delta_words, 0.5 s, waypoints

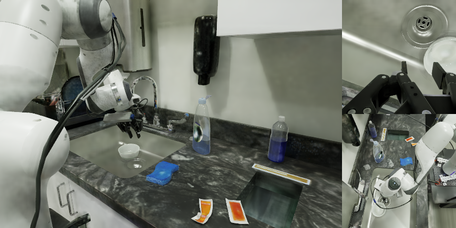R -189 408 1000, 21 95 22, -94 14 31, 42. Camera 422, 0 28 96, 100 1 0

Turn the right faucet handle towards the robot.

R right 88 up 67 near 32 tipaway 9 cw 38 tipleft 9 close 1
